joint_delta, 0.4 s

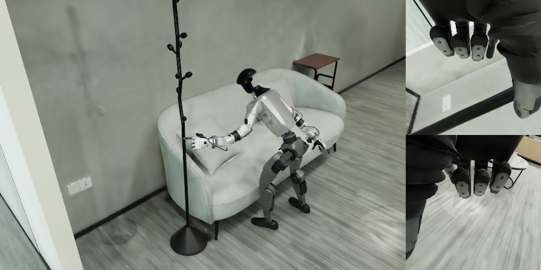R joints 5 -11 -12 88 62 3 0, -364 -214 573, 17 -2 -99, 99 3 17, 91, tips -27 -51 133, -35 -166 122, -3 -86 83, 11 -90 81, 23 -97 75. L joints -27 56 57 54 -25 -18 -24, 222 516 905, 92 -39 2, 39 92 1, 74, tips -5 57 139, -8 153 136, 9 90 84, 21 93 81, 32 98 73. Camera -759 1975 1915, 46 -74 -49, -86 -51 -3

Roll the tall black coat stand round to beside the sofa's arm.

Rl500500500 L519496525529486454447503t500500500i500499500m500500500
